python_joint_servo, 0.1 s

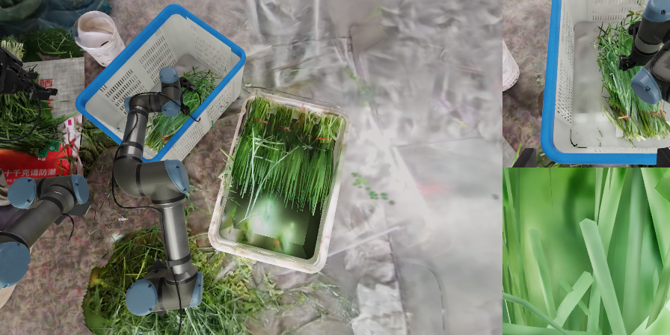R joints -46 -156 -49 -69 95 44, 667 196 102, -9 0 -100, -1 -100 0, 71. L joints -46 -53 -109 -86 72 40, 371 356 628, 49 2 -87, 0 -100 -2, 87. Camera 398 -472 1537, 17 14 -98, 61 -79 0
right.servo_j([-0.798, -2.718, -0.861, -1.205, 1.662, 0.776])
right.gripper.move(0.071)
left.servo_j([-0.802, -0.925, -1.901, -1.499, 1.265, 0.703])
left.gripper.move(0.087)

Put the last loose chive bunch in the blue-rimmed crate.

right.gripper.move(0.031)
